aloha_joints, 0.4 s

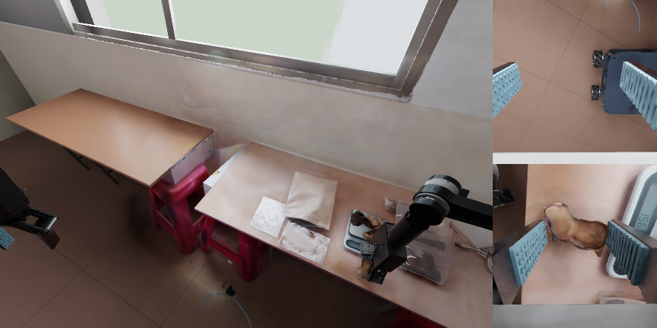R joints -23 24 -103 68 67 -32, 442 -376 37, 13 -4 -99, 95 -28 14, 56. L joints -22 6 -110 80 -111 152, 363 445 315, -3 1 -100, 1 -100 -1, 84. Torso joints 135. Base. Camera 107 4 764, 75 -1 -66, -1 -100 0
[-0.382, 0.104, -1.922, 1.394, -1.942, 2.648, 1.00, -0.406, 0.424, -1.798, 1.193, 1.176, -0.552, 0.66, 0.135, 0.000, 0.000, 0.000]

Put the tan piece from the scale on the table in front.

[-0.382, 0.104, -1.922, 1.394, -1.942, 2.648, 1.00, -0.448, 0.448, -1.765, 1.166, 1.141, -0.548, 0.68, 0.135, 0.000, 0.000, 0.000]
